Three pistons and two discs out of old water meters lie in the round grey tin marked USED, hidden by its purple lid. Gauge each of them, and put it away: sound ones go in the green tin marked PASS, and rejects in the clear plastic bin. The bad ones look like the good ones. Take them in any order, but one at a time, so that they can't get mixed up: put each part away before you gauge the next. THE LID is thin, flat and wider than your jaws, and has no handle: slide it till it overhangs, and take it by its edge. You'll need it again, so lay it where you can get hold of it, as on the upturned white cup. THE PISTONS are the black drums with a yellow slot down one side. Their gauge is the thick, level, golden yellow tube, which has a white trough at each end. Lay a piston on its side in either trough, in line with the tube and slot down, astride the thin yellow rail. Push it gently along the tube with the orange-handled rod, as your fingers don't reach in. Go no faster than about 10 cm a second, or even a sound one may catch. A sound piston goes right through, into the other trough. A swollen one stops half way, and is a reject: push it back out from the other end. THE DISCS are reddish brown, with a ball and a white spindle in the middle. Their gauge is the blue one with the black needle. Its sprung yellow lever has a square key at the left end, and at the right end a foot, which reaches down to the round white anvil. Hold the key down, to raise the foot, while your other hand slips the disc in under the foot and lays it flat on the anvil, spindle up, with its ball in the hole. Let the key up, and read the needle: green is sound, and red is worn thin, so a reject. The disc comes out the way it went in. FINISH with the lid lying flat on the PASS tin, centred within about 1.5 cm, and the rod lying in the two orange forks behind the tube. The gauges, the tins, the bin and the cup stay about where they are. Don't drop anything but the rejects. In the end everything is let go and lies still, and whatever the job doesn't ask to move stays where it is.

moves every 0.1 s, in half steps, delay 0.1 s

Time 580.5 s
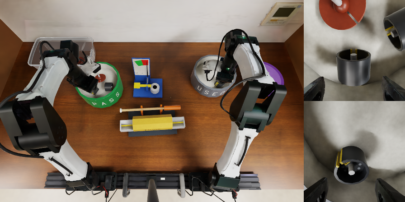C566 R583675355515599503528492596053 L426670341504599511589502454062

R496490508502496494500 L502442504512500501500
R498494504 L502442504510500502500
L502444504510500502500
L502450506512500501500
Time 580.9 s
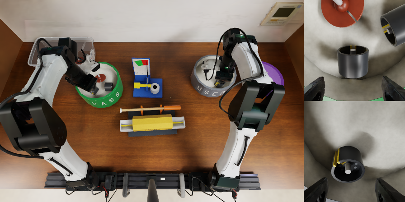C566 R582674356518598505525491596053 L426666340504599510589501454062

L502460506512500501500
L502462504512500501500
L502462504512500501500
L502462504512500499500
L502464502510500500500
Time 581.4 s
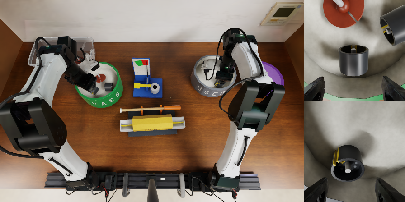C566 R582674356519598505525491596053 L426665340504599511589502454062

L502468502510500502500
L500480504506500502500
L500494502
hold
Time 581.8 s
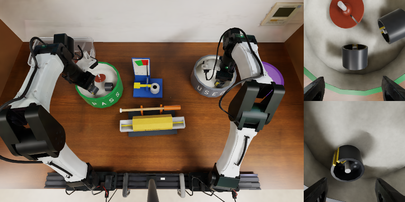C566 R582674356519598505525491596053 L426661340503599515589504454062

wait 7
R502516498498502502500
R504528498494504502500
R506538496492504502500
R508540496492504502500
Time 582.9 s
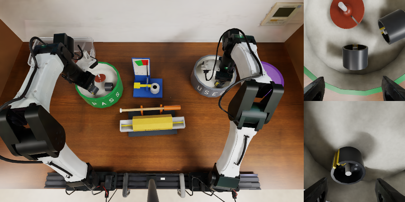C566 R582676356518598503525493596053 L426661341503599516589504455062

R506524496496504502500
R506518498498504502500
R506518498498506502500
R506522496496506502500
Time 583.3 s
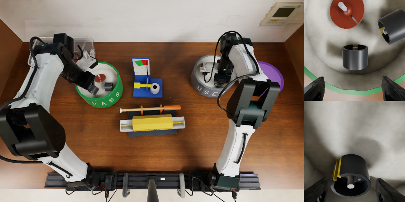C566 R582680356518598499525496597053 L426661341503599516589504455062

R506522496496506502500
R508518498498506502500
R508516500498506502500
R510516500498506502500
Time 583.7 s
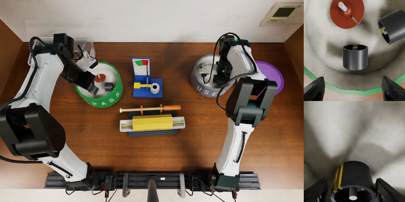C566 R582684355518598496525499597053 L426661341503599516589504455062

R510512500500506502500
R508506500500506502500
R508502500502506502500
R508502500502506502500
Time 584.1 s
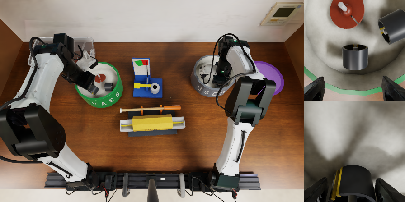C566 R582685355517598495526500597053 L426661341503599516589504455062

R508502498502506502500
R508502498502506502500
R506502496500506502500
R504502496
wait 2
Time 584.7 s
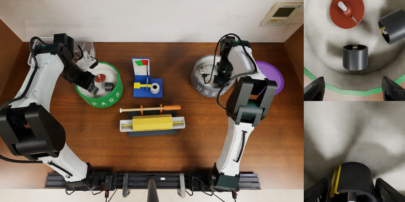C566 R584685355517598495527500596053 L426661341503599515589504455062

hold
R500500498500500500478
R500502498498500500478
R500500496498500498487
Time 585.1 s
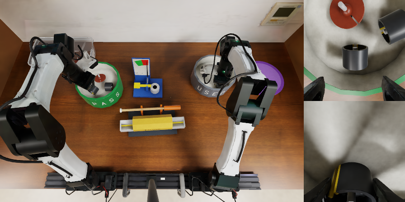C566 R583685355516599495528500596045 L426661341503599515589504455062

R500500500500500498487
R500496500502500498487
R500490498
R500472498506500498490
R500452498510500498490
R500436498514506497490
R500422504520512497490
R498424510524526497490
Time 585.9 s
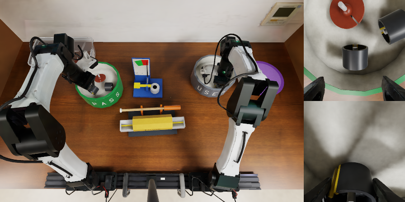C566 R583684354516599496530499595045 L426661341503599515589504455062

R496434510522536499490
R494454510520544503490
R491464512520550505490
R489464515520554505490
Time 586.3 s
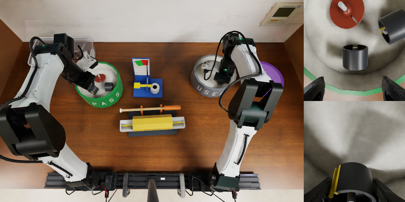C566 R583679354516599500545493589045 L426661341503599515589504455062

R489464517520556507490
R489462519520558507490
R487462523520558507490
R489462527520558507490
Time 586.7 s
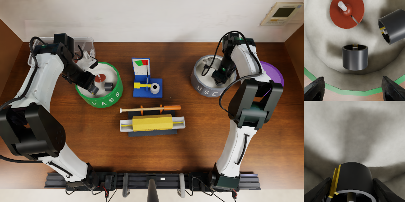C566 R582679355514599501568490573045 L426661341503599515589504455062

R487466523518558507490
R487474521516556507490
R487478521514556509490
R487478521514558509490
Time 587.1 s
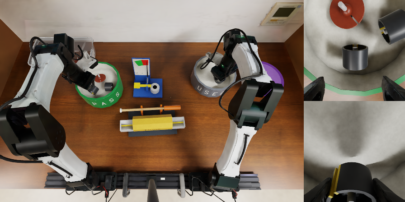C566 R581677357512599503586488550045 L426661341503599515589504455062

R485482521514558509490
R485488519510558510490
R487488519510558510490
R487488521510558510490
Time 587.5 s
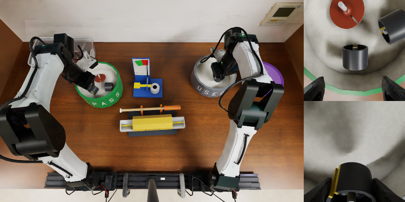C566 R580675358509599505597490523045 L426661341503599515589504455062

R487490519508558510490
R485490519508556510490
R487492521508556510490
R487490519508558510490
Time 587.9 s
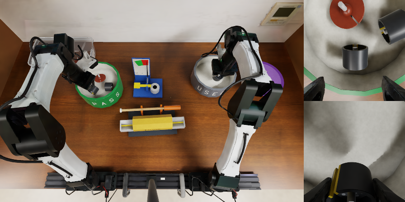C566 R579675359506600506600494498045 L426661341503599515589504455062

R487490519508558510490
R487490519507558512490
R485490519507558512490
R485492519506558510490
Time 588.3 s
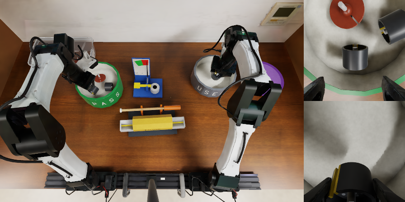C566 R578675361503600506594499466045 L426661341503599515589504455062

R485492519506558510490
R487492519504556510490
R485494519504556510490
R489494517504540508490
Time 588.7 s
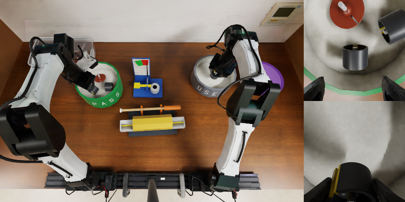C566 R576675362500600507581504441045 L426661341503599515589504455062

R491492514504524504490
R493490512504512502490
R493490512504504500490
R495490512
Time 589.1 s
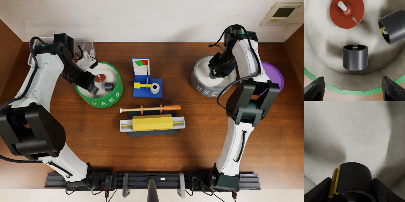C566 R576675362498600507572506430045 L426661341503599515589504455062

R495490512
R494492508
R494498504
R494500502
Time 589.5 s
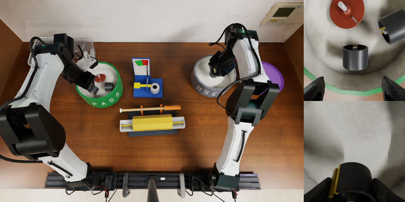C566 R576674364499600509571507430045 L426661341503599515589504455062

R496500502
hold
hold
R498502502500516504490
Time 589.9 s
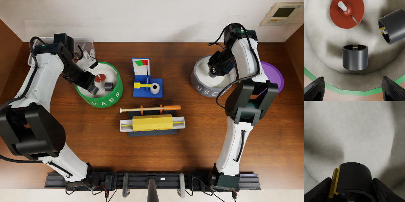C566 R575674364498600509571507430045 L426661341503599515589504455062

R494502504500532506490
R492504506500546510490
R492504506501554512490
R490504506499556512490
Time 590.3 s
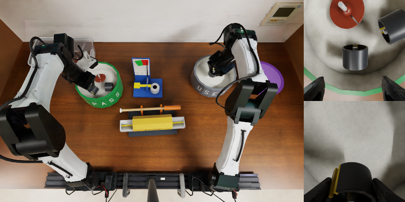C566 R574674364497600509561509421045 L426661341503599515589504455062

R490506506499558512490
R490506508499558512490
R490506506499558512490
R490508506497558512490
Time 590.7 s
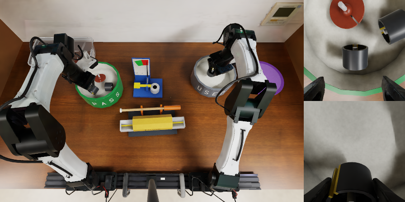C566 R573675365494599509536510407045 L426661341503599515589504455062

R492508504497558512490
R492508506497558514490
R492508504497558514490
R492510506497560514490
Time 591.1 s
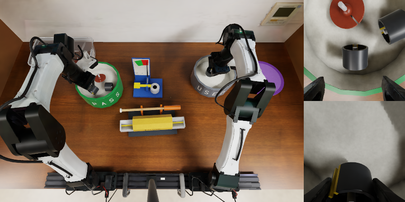C566 R572676366491599509509510401045 L426661341503599515589504455062

R494512508497560512490
R496514506495560512490
R496516504493558512490
R496518506495552512490
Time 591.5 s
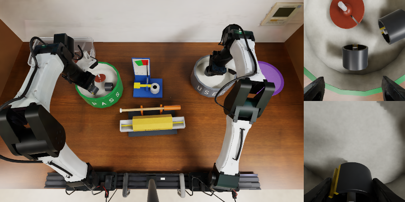C566 R571677366488599510480507402045 L426661341503599515589504455062

R496518508497544512490
R498522508496532508490
R500528502494520506490
R502532500494512504490
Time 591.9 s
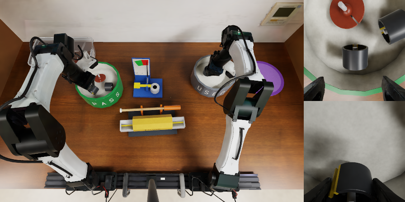C566 R570679367486598510461504408045 L426661341503599515589504455062

R504522502498508502490
R504516504498506502490
R506518500
R506524500
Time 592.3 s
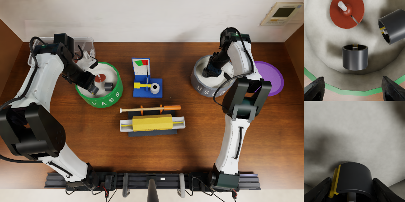C566 R569682368485598509458501409045 L426661341503599515589504455062

R506520498496502500490
R506516498
R506514498
R506506500
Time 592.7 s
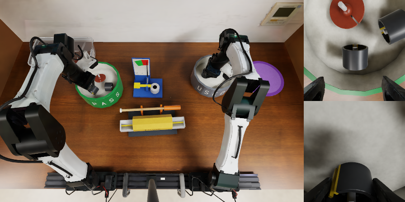C566 R569685368485599507458500409045 L426661341503599515589504455062

R506500500
R506500500
R506500500
R506500500
R504500500
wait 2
R500500498500500500518
R500500498500500500518
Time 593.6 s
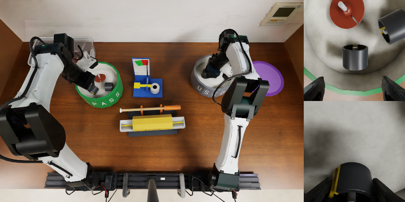C566 R569685368485599507457500410045 L426661341503599515589504455062

R500496498500500500513
R500492496
R502476498504498500500
R504460500508496500500
R504452498510488494500
R502444498511480487500
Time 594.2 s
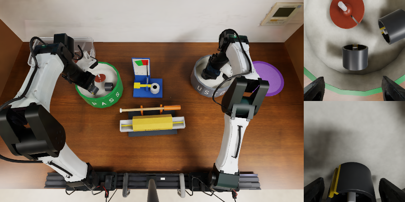C566 R569685368485599507458500409061 L426661341503599515589504455062

R502442496511470477500
R504444494511464469500
R498450492508458464493
R496454492506456462493
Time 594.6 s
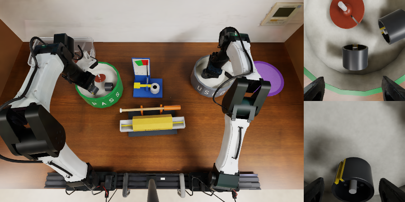C566 R570681368491599509467505406060 L426661341503599515589504455062

R498454492504454460500
R504452494506456458500
R506450494506456458500
R506448498508454458500
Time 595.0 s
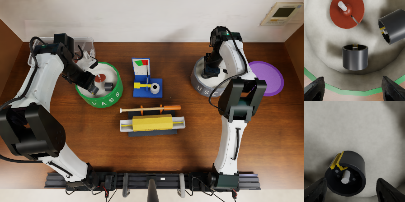C566 R568680366505600508488508401055 L426661341503599515589504455062

R508446500508454458500
R508448498508454458500
R508448498506456458500
R506448496506456456500
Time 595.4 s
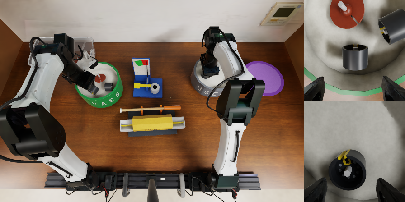C566 R568677366520597513511511401055 L426661341503599515589504455062

R506452502508462458500
R508456506508468460500
R510464504507478470500
R512474499503486478500
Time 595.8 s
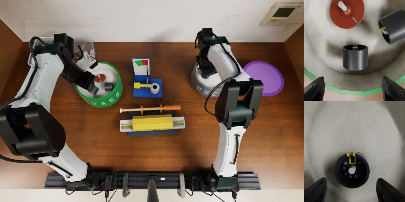C566 R567676367533592519529510405055 L426661341503599515589504455062

R512478497501492484500
R510480502501494488500
R506486502502494490500
R504486502502496492500
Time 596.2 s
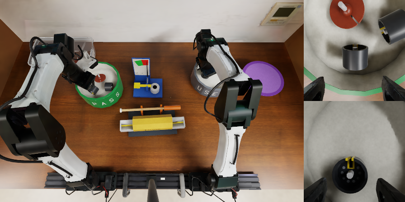C566 R568676367536591519532508405055 L426661341503599515589504455062

R504486502502496492500
R504486502502496494500
R504486502502496494500
R504486502502496494500
R504486502502496494500
R502486502502496494500
R502488502502496496500
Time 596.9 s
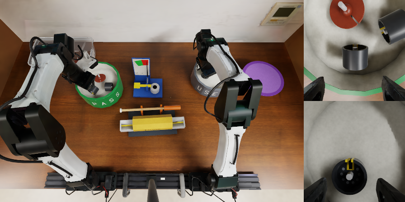C566 R569676367538590519533507406055 L426661341503599515589504455062

R500490502
R498490502
R496492500
R496492500
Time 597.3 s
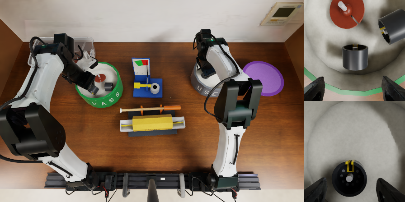C566 R569676367539590520534506406055 L426661341503599515589504455062

R498492500
R500492498
R500496498
hold
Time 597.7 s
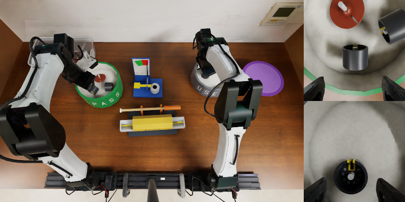C566 R569675367539590521534507406055 L426661341503599515589504455062

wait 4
R498504504498502500500
R494508508498502498500
R494510510
R497512512498500498500
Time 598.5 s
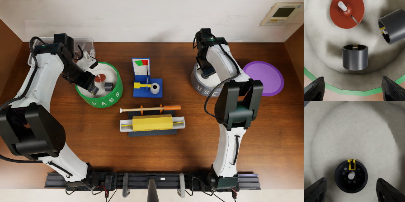C566 R569674368539589522535508406055 L426661341503599515589504455062

R500528508494502498500
R502538508492502498500
R504550506490502498500
R506558504488502499500
